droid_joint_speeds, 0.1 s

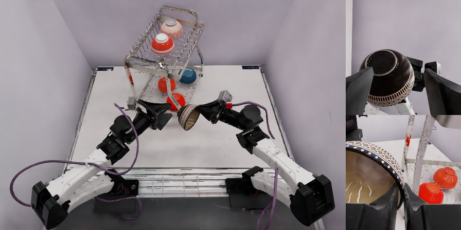R joints 25 54 34 30 -39 -2, 251 -69 304, 42 90 12, 89 -43 15, 6. L joints -41 48 35 12 1 -91, 230 53 320, 74 -67 -1, 2 1 100, 69. Camera -173 18 949, 52 2 -86, -1 -100 -3

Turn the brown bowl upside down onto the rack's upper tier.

[-0.03, 0.03, 0.00, 0.05, -0.04, 0.03, 1.00, 0.01, -0.01, 0.02, -0.01, 0.03, -0.03, 0.18]
